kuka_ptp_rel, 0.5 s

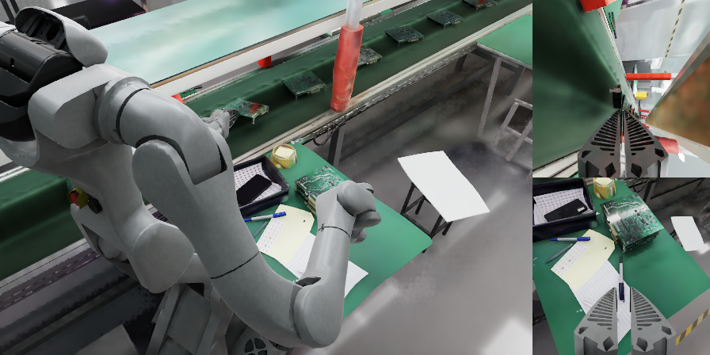R joints -106 -47 2 -118 -5 -58 49, 381 -344 87, 30 18 -94, 66 -75 6, 30. L joints 82 -4 6 -63 -95 -17 -8, 675 234 115, 94 17 -30, 29 8 95, 4. Camera -266 -536 1046, 57 38 -73, 56 -83 0

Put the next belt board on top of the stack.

R: GRIP(29.7)
L: PTP_REL {A1 0.28, A2 0.20, A3 1.38, A4 -0.48, A5 0.55, A6 1.00, A7 -0.25}
L: GRIP(0.0)
